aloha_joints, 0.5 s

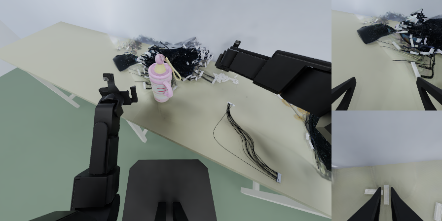R joints -65 29 79 -59 -93 -59 23, 764 -331 20, 58 -34 -74, -51 -86 0, 15. L joints -1 -4 1 114 6 1 -42, 559 218 62, 94 -1 -33, -1 -100 3, 99. Torso joints 120. Base. Camera 218 24 437, 50 0 -86, -1 -100 0
[-0.020, -0.072, 0.009, 1.982, 0.098, 0.026, -0.731, 0.99, -1.135, 0.498, 1.378, -1.024, -1.627, -1.022, 0.405, 0.15, 0.120, 0.000, 0.000, 0.000]

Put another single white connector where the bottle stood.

[-0.020, -0.072, 0.009, 1.982, 0.098, 0.026, -0.731, 0.99, -1.167, 0.572, 1.367, -1.147, -1.637, -1.153, 0.438, 0.28, 0.120, 0.000, 0.000, 0.000]
